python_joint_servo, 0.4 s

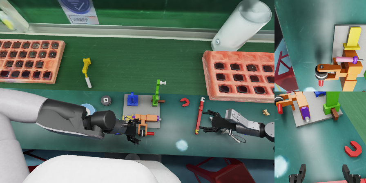R joints -67 69 39 -94 38 -14 65, 255 -357 119, 23 72 -65, 94 -34 -4, 69. L joints -80 39 104 -133 101 -51 -9, 187 -35 150, -3 -50 -87, 100 -1 -3, 69. Camera 142 -32 841, 33 1 -94, 4 -100 0
right.servo_j([-1.172, 1.209, 0.683, -1.644, 0.671, -0.246, 1.140])
right.gripper.move(0.069)
left.servo_j([-1.396, 0.679, 1.822, -2.313, 1.765, -0.885, -0.154])
left.gripper.move(0.069)

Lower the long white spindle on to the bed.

right.servo_j([-1.267, 1.226, 0.838, -1.548, 0.710, -0.233, 1.182])
right.gripper.move(0.070)
left.gripper.move(0.070)
